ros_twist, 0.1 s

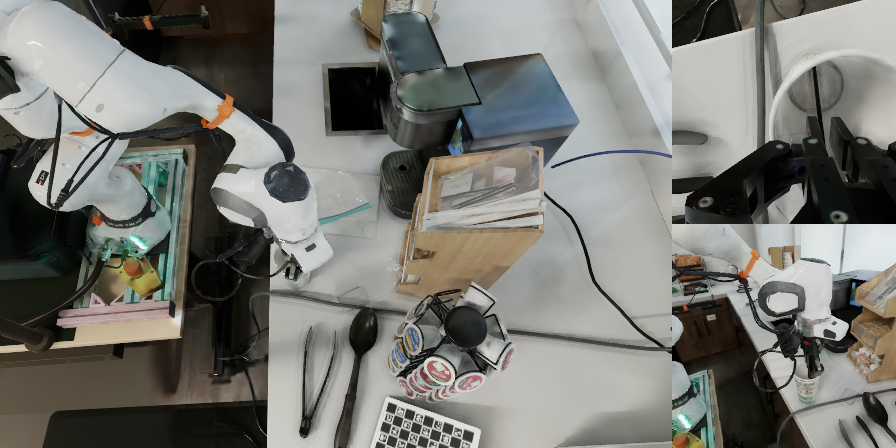R 427 -214 101, 0 -1 -100, 27 96 0, 14. Camera 473 -572 1002, 4 45 -89, 100 -8 0

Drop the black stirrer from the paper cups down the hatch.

twist: {linear: {x: 0.000, y: 0.004, z: -0.004}, angular: {x: 0.02, y: 0.05, z: 0.01}}
gripper: {position: 0.000}
